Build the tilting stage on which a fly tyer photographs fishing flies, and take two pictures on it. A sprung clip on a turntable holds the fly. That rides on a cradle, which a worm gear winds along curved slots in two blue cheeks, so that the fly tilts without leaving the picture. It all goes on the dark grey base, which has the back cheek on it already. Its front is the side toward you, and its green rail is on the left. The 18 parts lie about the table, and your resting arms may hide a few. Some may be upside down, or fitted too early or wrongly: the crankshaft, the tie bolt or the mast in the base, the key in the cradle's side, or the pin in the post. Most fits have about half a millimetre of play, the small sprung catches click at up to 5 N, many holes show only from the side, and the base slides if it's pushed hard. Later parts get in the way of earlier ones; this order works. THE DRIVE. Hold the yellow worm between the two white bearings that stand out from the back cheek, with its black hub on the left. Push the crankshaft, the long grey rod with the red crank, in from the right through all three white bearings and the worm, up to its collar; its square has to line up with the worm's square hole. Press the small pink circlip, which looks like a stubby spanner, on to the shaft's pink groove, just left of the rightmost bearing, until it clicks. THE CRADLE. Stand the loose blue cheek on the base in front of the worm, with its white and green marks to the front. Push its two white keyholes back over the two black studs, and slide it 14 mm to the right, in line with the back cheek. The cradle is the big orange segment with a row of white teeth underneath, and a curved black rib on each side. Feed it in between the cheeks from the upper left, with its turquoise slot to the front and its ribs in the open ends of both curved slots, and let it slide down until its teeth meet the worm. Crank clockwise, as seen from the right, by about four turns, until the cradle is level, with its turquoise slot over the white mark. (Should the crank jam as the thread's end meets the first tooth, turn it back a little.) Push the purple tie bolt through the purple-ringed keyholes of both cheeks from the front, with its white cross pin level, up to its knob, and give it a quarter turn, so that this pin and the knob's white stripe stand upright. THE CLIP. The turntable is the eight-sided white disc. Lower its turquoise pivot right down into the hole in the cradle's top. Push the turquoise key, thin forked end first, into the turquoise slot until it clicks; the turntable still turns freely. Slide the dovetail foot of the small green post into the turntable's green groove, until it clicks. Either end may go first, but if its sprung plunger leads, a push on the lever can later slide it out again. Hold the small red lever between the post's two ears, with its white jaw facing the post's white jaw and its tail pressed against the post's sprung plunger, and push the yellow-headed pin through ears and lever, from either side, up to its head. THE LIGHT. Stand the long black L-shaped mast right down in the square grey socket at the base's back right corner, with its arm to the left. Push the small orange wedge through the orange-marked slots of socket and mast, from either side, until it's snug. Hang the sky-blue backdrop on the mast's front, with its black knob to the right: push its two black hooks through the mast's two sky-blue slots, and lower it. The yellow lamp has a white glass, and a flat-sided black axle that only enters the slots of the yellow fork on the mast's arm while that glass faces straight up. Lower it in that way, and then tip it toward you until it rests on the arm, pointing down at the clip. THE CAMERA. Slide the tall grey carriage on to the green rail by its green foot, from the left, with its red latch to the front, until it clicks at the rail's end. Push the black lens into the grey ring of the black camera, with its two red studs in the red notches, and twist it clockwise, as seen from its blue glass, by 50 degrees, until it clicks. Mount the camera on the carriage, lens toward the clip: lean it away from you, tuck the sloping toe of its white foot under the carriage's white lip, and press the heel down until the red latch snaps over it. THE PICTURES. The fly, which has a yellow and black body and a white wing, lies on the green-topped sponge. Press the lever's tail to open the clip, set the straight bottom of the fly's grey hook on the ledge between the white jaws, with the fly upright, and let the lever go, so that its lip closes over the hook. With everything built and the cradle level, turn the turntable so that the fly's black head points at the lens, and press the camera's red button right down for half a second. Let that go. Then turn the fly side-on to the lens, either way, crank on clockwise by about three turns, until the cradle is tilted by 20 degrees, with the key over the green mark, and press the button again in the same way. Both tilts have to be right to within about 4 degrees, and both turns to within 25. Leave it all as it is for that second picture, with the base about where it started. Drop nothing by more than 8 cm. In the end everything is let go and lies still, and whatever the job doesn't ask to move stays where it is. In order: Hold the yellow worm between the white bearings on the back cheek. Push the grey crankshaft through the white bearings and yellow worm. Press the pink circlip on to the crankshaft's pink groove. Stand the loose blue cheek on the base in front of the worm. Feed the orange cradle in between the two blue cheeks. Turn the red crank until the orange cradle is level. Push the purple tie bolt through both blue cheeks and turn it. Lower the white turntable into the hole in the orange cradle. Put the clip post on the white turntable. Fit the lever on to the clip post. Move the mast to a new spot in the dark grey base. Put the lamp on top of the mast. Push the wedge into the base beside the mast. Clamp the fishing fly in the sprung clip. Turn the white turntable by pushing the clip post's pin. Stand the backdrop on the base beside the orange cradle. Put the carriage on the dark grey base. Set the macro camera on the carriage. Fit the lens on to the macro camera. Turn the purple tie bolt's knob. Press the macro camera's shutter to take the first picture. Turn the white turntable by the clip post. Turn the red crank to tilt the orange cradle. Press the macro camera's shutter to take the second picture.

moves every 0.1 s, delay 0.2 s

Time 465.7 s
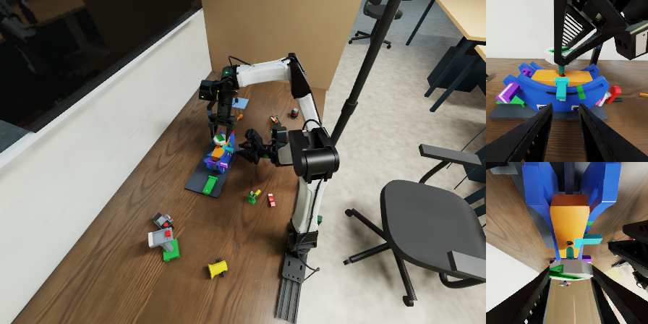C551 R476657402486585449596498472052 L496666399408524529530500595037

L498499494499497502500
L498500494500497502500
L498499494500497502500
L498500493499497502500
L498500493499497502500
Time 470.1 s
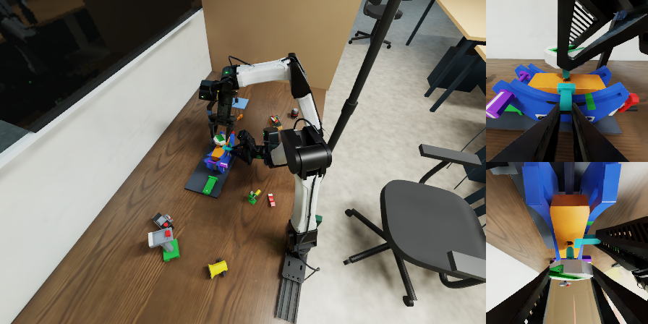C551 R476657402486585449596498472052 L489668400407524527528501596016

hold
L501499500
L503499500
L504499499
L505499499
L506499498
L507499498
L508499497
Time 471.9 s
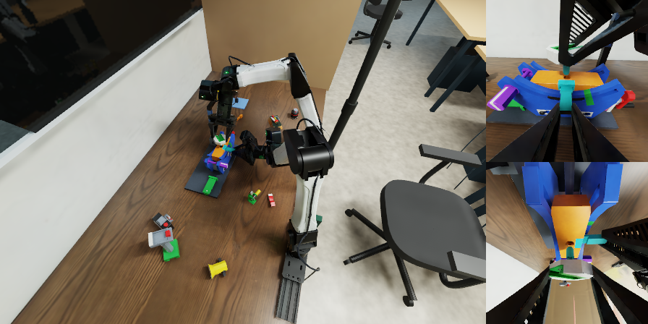C551 R476657402486585449596498472052 L492668399407524526527500596016

L508500495
L506500496
L503500497
L501500498
hold
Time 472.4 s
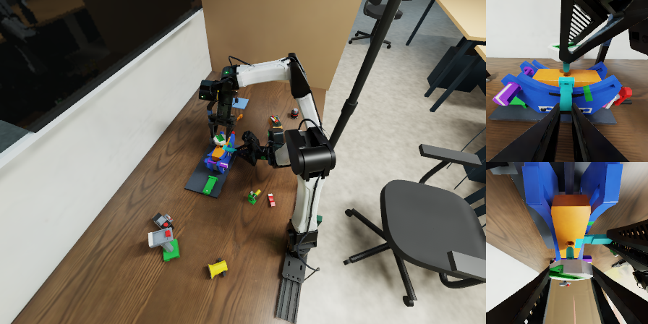C551 R476657402486585449596498472052 L494668398407524527528501596016

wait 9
R500501500
hold
R500502500
R500502501
R500503501
R500503501
R500503501
R500502501
R500502501
R500503501500501501490
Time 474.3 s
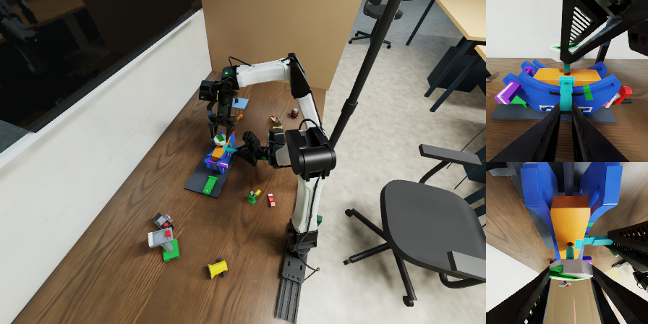C551 R476658402487585449596498472052 L494668398407524527528501596016

R500502501
R501500501
R500497501
R500497500
R500498500
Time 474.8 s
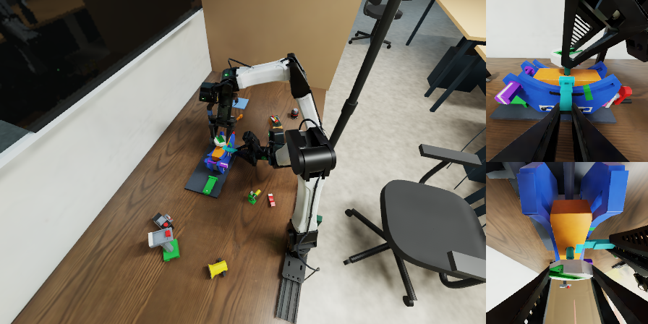C551 R476660402487585449596498472052 L494668398407524527528501596016

R500498500
R500498500
R500498500
hold
R500498500
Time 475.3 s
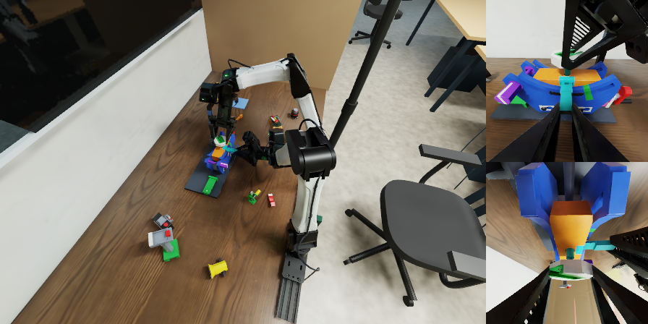C551 R476660402487585449596498471052 L494668398407524527528501596016

R500498500
R500499501
R500499500
hold
R500497500
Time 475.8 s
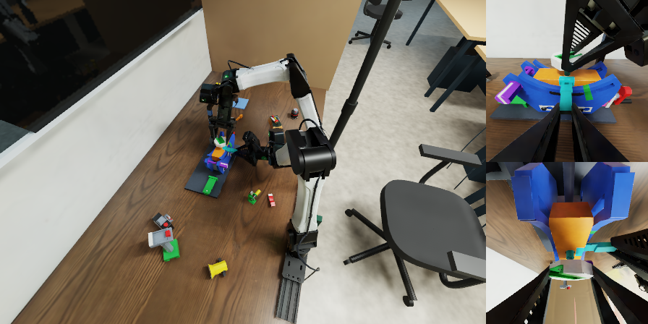C551 R476661402487585449596498471052 L494668398407524527528501596016

R500497501
R500497500
R500497500
R500497501
R500496500
R500496500
R500496501
R500496500
R500497500
R500498500
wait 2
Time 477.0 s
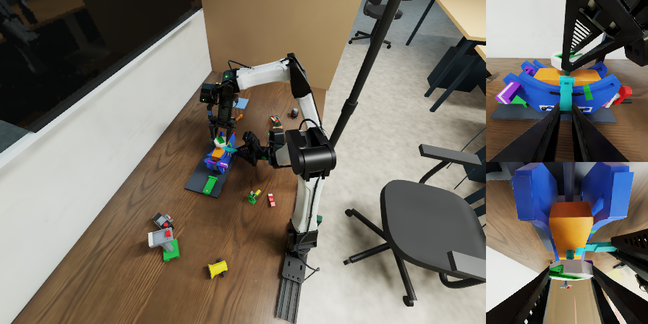C551 R476661402486585449596499471052 L494668398407524527528501596016

hold
R500502499500500500508
R500505499
R500507499
R500508499
R500509499
R500509499
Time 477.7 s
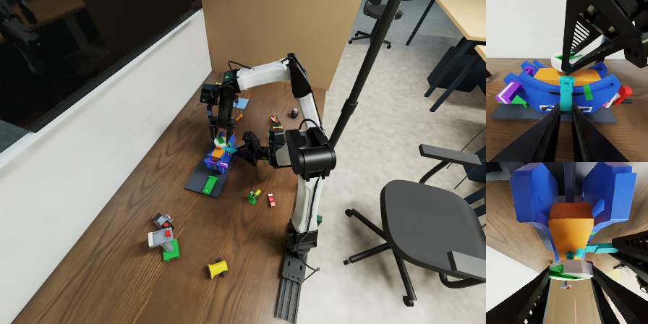C551 R476662402485585449596499471052 L494668398407524527528501596016

R500509499
R500510499
R500510499
R500511498
R500509499
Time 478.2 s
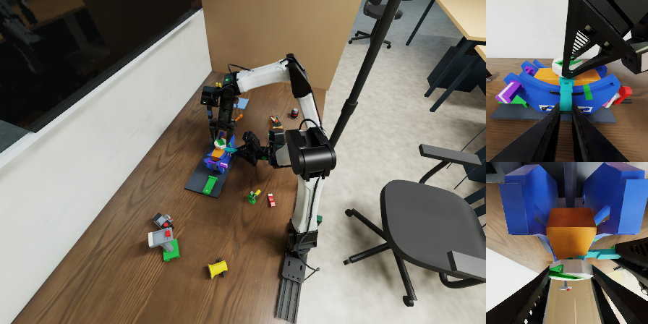C551 R476664402485584449596500471052 L494668398407524527528501596016

R500507499
R501505499
R500505498
R500505498
R500505499
R500505499
R500505499
R500504500
R500504500
R500504500
R500504500
R500504500
R500504500
R500504500
R500504500
R500504500
R500504500
R500502500
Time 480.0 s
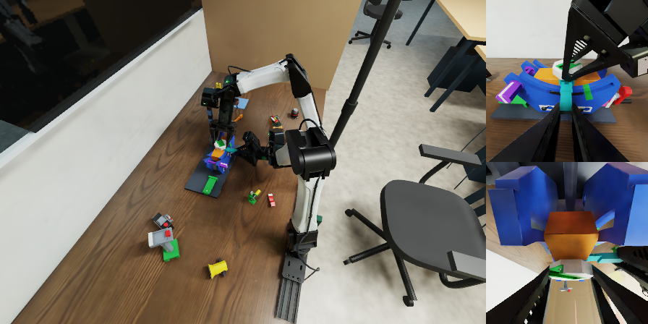C551 R476666402485584449596499471052 L494668398407524527528501596016

hold
hold
R501500500501499500514
R501500500501499500512
R500499500500499500506
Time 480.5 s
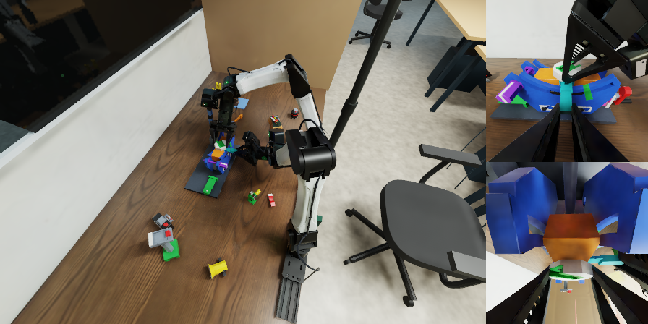C551 R476667402485585449596499470058 L494668398407524527528501596016

R500496500
R500496499
R500496499
R500490502499500502500
R500485505499501503500
R502477508
R503469512
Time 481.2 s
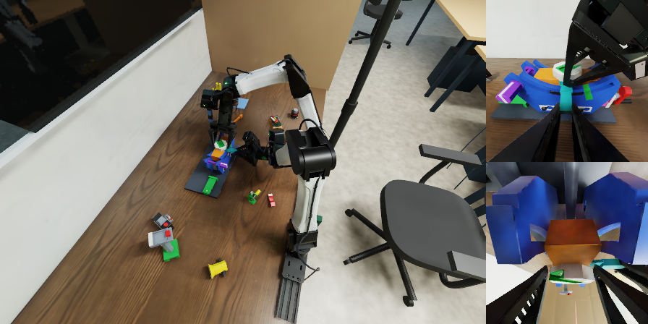C551 R476668403486585450596499471064 L494668398407524527528501596016

R501462515499501505500
R499459514499500506500
R499465509499500507500
R497472504499500507500
R498478501499500506500
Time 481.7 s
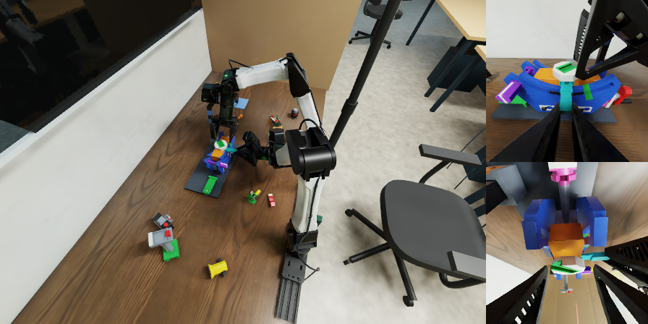C551 R478662408488586450595496470064 L494668398407524527528501596016

R498479500498500506500
R498480500498500506500
R499480500498500505500
R499482501499500505500
R499487500499500504500
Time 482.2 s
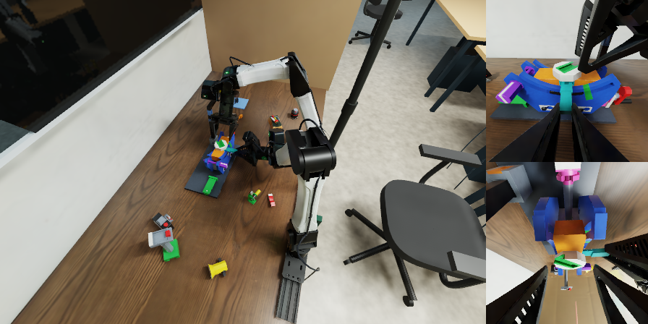C551 R478659408486585450595498470064 L494668398407524527528501596016

R500494500
hold
R500502500
R500502501
R500502500
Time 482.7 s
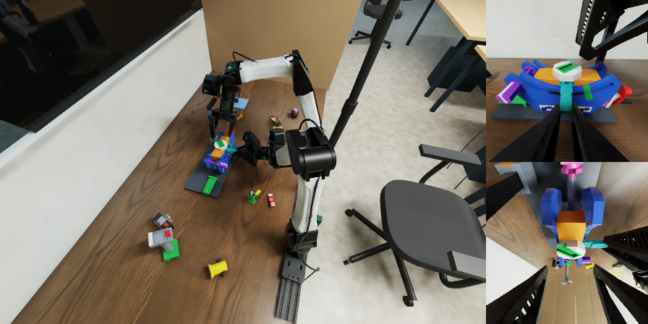C551 R477656408483584449595501470064 L494668398407524527528501596016

R500502500
R500502500
R500502500
R500502500
R500502500
R500502500
R500502500 L498500500
R501502500 L496500501
R500502500 L495500502500501500500
R500502500 L493500502500502501500
R500502500 L491500503
L490500503
R500502500 L489500504
L489500504
L489500504
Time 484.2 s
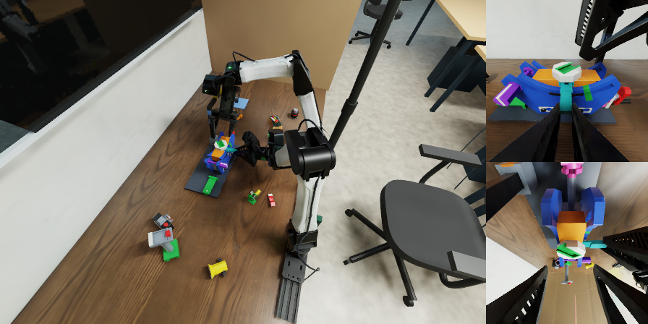C551 R477656408483584449595501470064 L493668398407523528529501596016

L489500504
L488500505
L488499505
L487499505
L487499505
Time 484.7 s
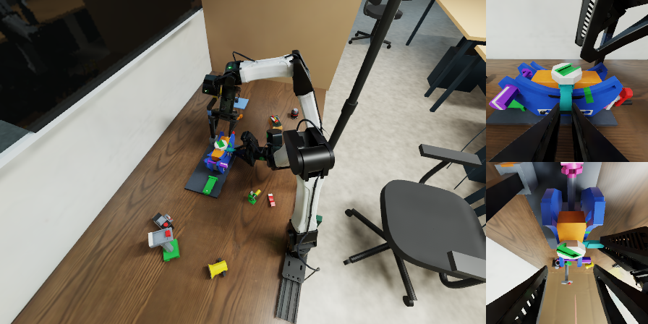C551 R477656408483584449595501470064 L492668398407523529530501595016

L488500505
L490500505
L491500504
L491499504
L491500504
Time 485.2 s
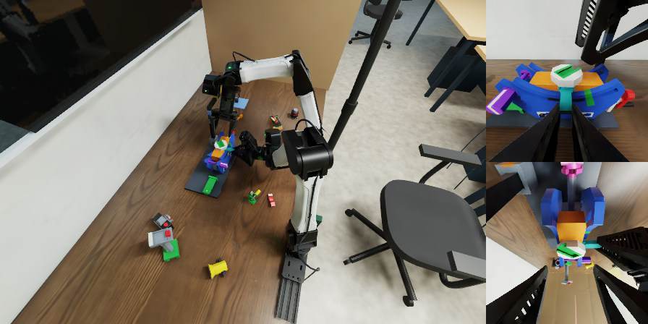C551 R477656408483584449595501470064 L491668399407523529530501595016

L491500504
L494499503
L497499502
L498500501
L498499501
L499499501
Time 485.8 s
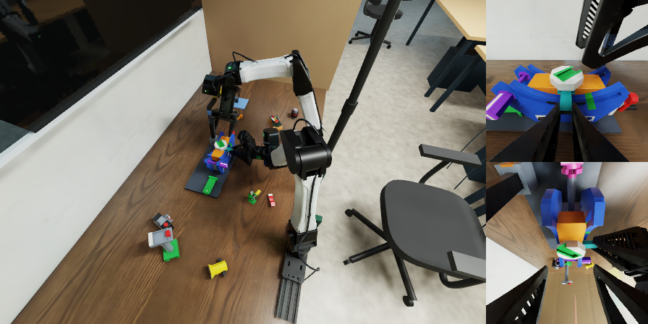C551 R477656408483584449595501470064 L489668400407523528529501596016

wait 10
R500500499504499499500 L500500501500500500514
R499501497508499499500 L500500501500500500513
R497501497514498498500 L508500499500501500507
R496500493518496498500 L520505496498502499500
R495500492521495497500 L530503492498502499500
R494501494523496497500 L538500488
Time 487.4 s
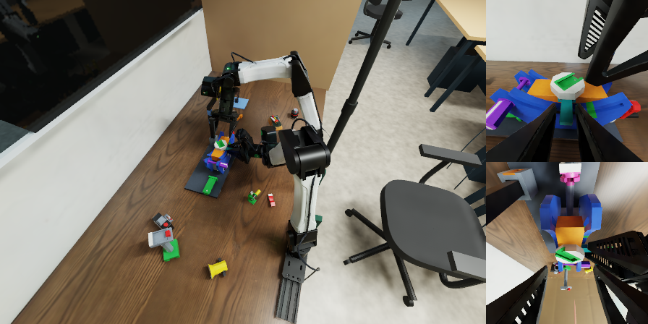C551 R478657407488589456596500473064 L487666400406522527527500596028

R493502497524496497500 L540492486498503498500
R494502498525497498500 L536485486499503496500
R493502499525497498500 L525484482498504493500
R494501499525497498500 L516486479497505491500
R493501500524497499500 L509491471495508487505
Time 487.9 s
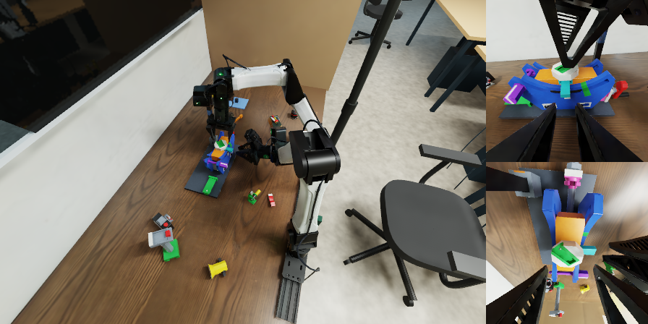C551 R477659403499598481598497481064 L497665396408529527531509595028

R493500501522497500500 L506498465493510484505
R493499502518498501500 L504503458492510482507
R494498502515499501500 L508507458492511481505
R495497502511500502500 L512509468494510484500
R496496501508500502500 L517510469495510484500
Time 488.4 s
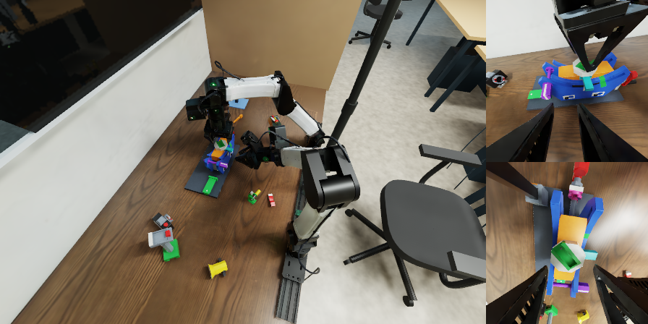C551 R477661402505600504599496486064 L496660381417548528539513591036

R497495501505500502500 L521512464493510484500
R498495500504501502500 L521512461494509484500
R498495499503501502500 L523510463496508484500
R498496499503500502500 L527513462495508483500
R498497498 L529514462495508483500
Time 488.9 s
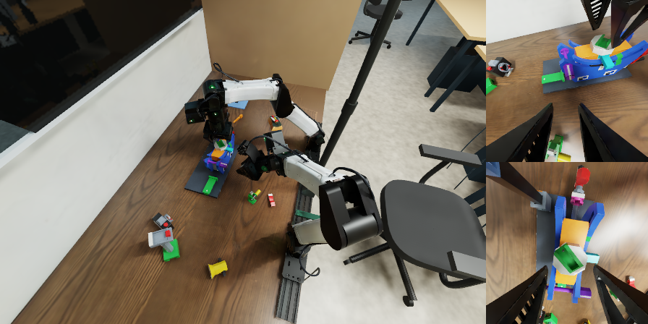C551 R476661403504599509599498486064 L499659366430565529547512587036

R500498499 L530516465496507482500
L529520470496506482500
L527522475497506484500
L523526484497506486500
L519528489498505487500
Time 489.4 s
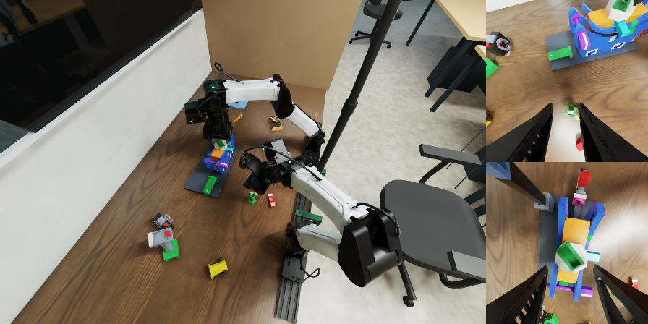C551 R475660402502599511599500486064 L506661352445579528552507585036

L517529492497504488500
L515526492497504490500
L512524495497504493500
L509523496497503495500
L508523497497503496500
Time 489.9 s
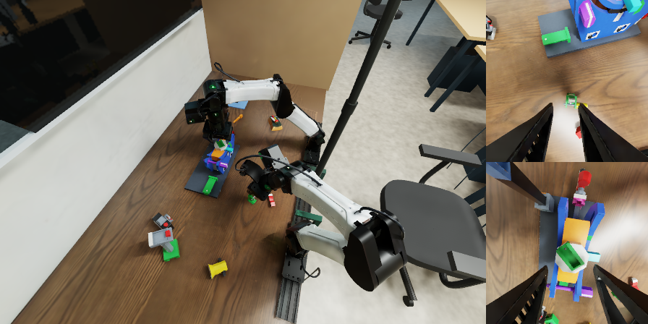C551 R475660402502599512599500486064 L509666351454584529555501584036

L507522497497502496500
L506522497497502496500
L507520496497502496500
L508518494497502496500
L509516494497502497500
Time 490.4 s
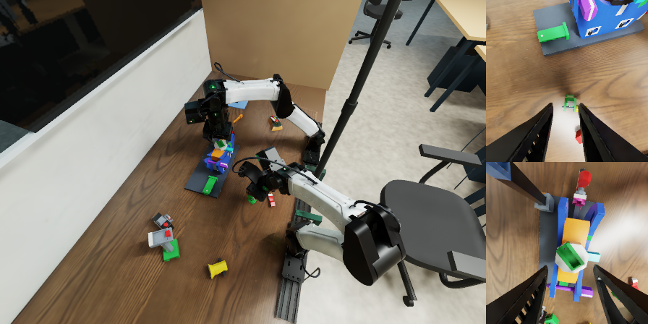C551 R475660402502599512599500486064 L508669352455585529555501583036

L509514495497502497500
L509514495497502497500
L509514495497502497500
L509513495498502497500
L508510496498501498500
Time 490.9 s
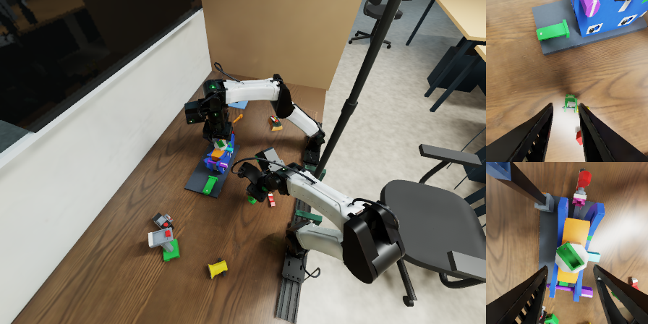C551 R475660402502599512599500486064 L508670351456585528556501583036

L506505499
L503502500
L502501500
hold
hold
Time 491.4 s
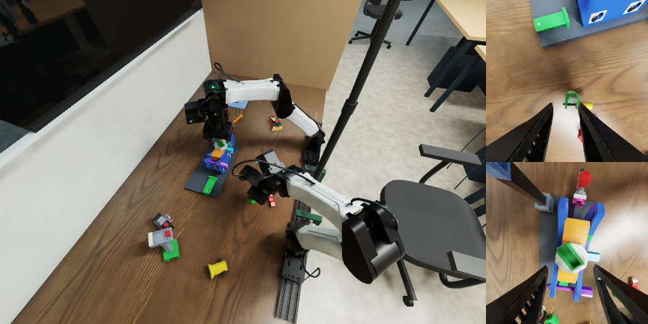C551 R475660402502599512599500486064 L509673350458587527557502582036

hold
hold
hold
R502506502 L500503503500502501506
R502511503501500499500 L501507505500504501506
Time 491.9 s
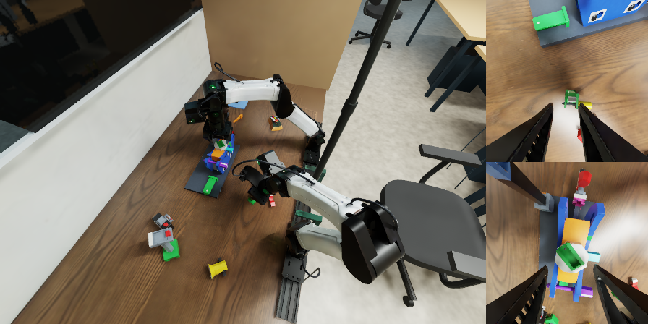C551 R475660402502599512599500486064 L510673350458587527556501583036

R500512503 L501510507499505501500
R494506503500500504500 L500513506498506500500
R494509503500500503500 L499513505497505500500
R493512503 L499512503497503500500
R494511503 L498511502498502499500
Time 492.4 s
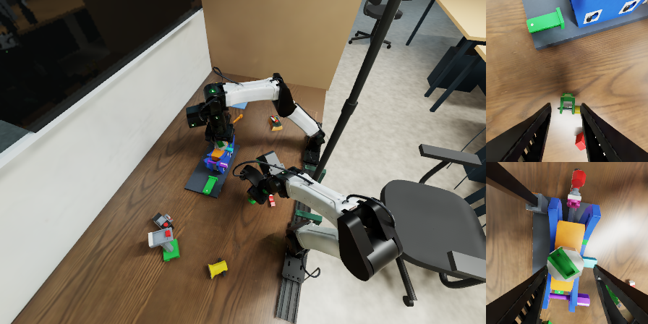C551 R478663403505599512599496486064 L509676353458586530559501581041

R494511503 L497510502
R494511503500500501493 L498508501
R494511503500500501493 L500506500
R495511503 L500504499
R496510503 L500503499
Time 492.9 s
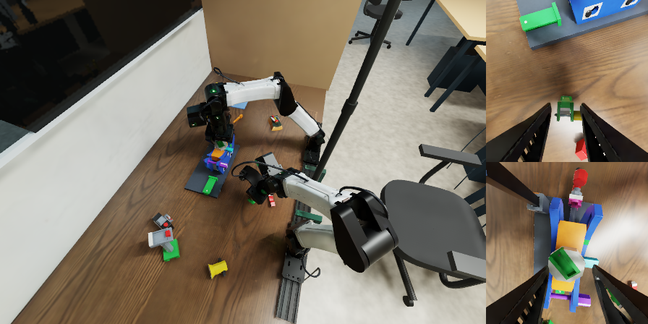C551 R477664403503599513599498486058 L509679354458586530560501580041

R497510502 L500503500
R496510502 L500503500
R497510502500500500489 L499502499499501500478
R496510502500500500489 L499501499499501500478
R499510502500500498495 L499501499500500500489
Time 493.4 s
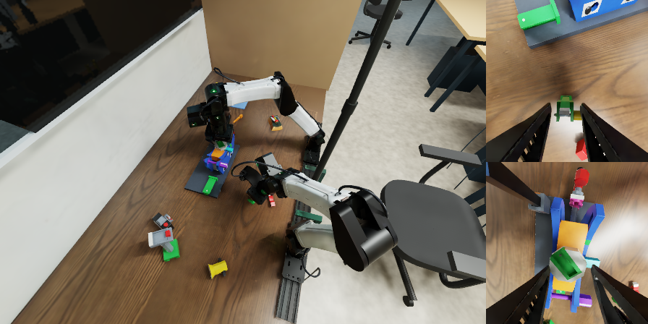C551 R476664403502599513599500486052 L509679354459586530561502579031

R499510502
R499510501
R499510500
R499509500500496498500 L500500500500500500480
R499509499500491498500 L500500500500500500480
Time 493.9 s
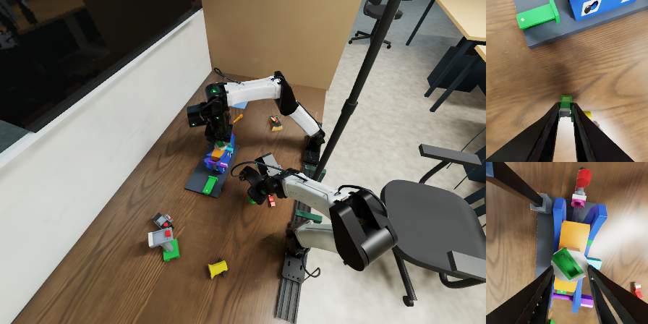C551 R476664403502599513599500486048 L509679354459586530561502579020

R499510499500484498500 L500490500500500500488
R500510499500479498500 L500480500500500500488
R501509500501475498500 L499467501500500500488
R501509500501474497500 L496455506503500502490
R501509500501480497500 L493459511506500504490
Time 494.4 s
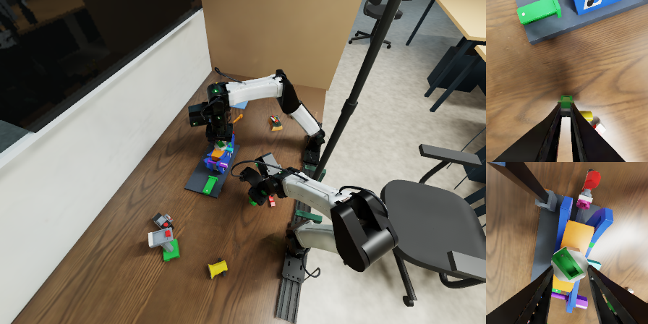C551 R477664403499599513600501503048 L510678351462589525561504579013

R500510500501480497500 L494464510506500504490
R500510500501478498500 L497469506504500502490
R500510501502474498500 L496473506504500503490
R500509501502473497500 L495476508505500503490
R500509501502472497500 L496483506504500503490
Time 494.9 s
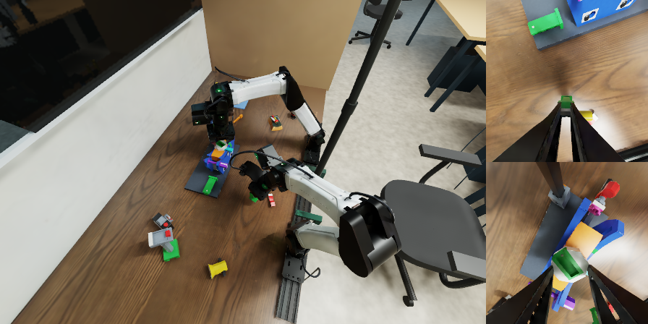C551 R477664403495599513596501530048 L510669352461588526561503579013

R500509501501472497500 L497484505504500502490
R500510500501471497500 L497485505504500502490
R500510499501471497500 L497485505504500503490
R500510500501471497500 L497487505503500502490
R501510500500471497500 L499492503
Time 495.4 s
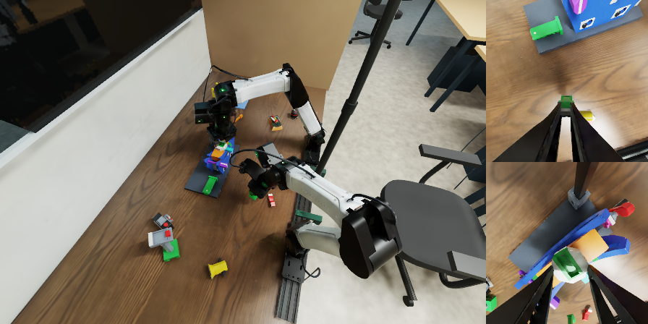C551 R477663403490599513580500560048 L509666353460587528561502579013

R502510499500471497500 L499497501
R503510498500471496500
R504510497500471495500
R504510496499471496500
R505510496499470495500
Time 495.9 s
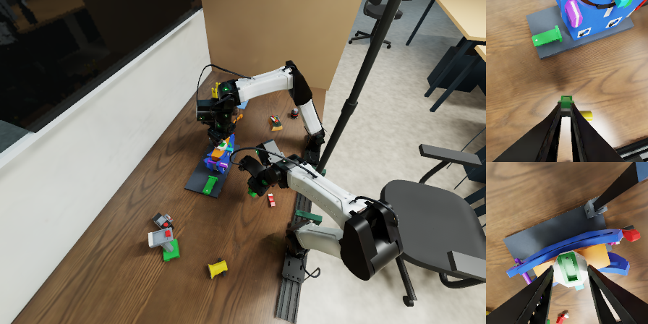C551 R475663403484598512556499583048 L509664354459586530561502579013

R506510496499470495500
R507510495499470495500
R508510495499470495500
R509510496500470495500
R509510496500470495500
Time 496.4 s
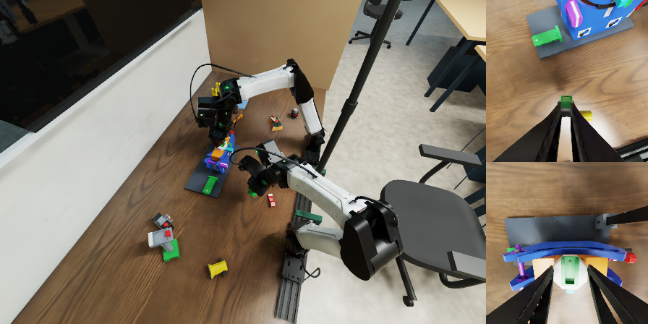C551 R475663403480598507526498597048 L509664354459586530561502579013

R509510497500470494500
R508510497500470495500
R508510498501470495500
R508510499501470495500
R508510500501471495500
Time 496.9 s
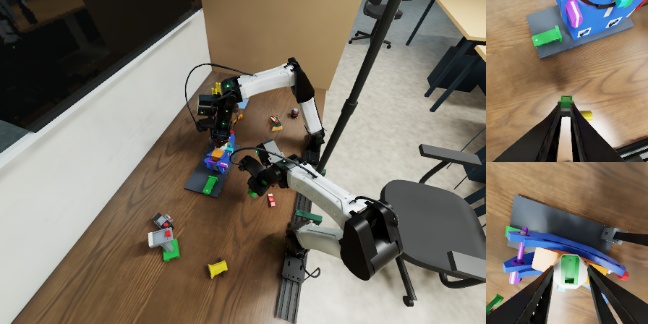C551 R475663402479598501491497600048 L509664354459586530561502579013

R507510500501471496500
R507510501502471496500
R507510501502471496500
R506510502502471496500
R505510502502471496500
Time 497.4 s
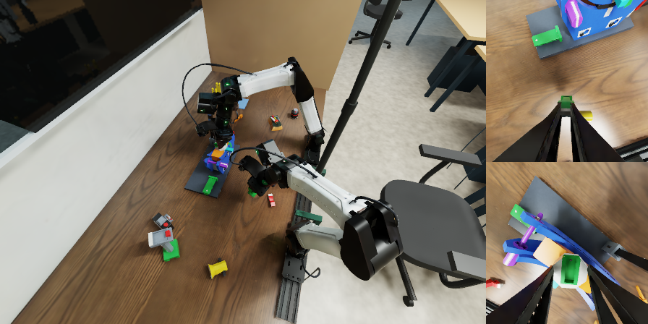C551 R476663401480598495458496590048 L509664354459586530561502579013

R503510503502471496500
R503510503503472497500
R502510503503473497500
R502510504503475497500
R501510505502480498500
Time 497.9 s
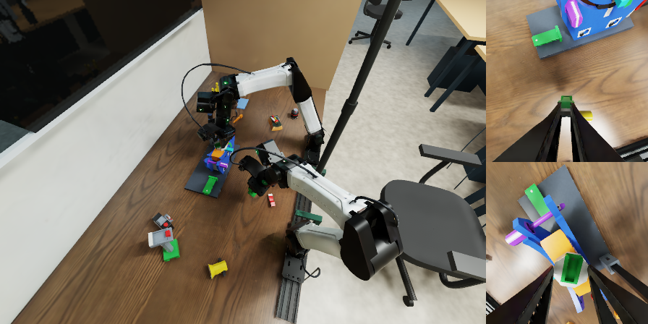C551 R478663401484598490429496570048 L509664354459586530561502579013

R498508505501484499500
R498508505501490499518
R497508505500495499518
R496508505501499499509
R495508506
